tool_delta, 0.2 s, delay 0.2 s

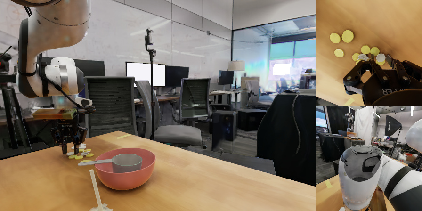R -341 266 693, 1 100 0, -99 1 10, 40. Camera 285, 0 14 99, 100 2 0

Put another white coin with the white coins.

R497503509499500500499
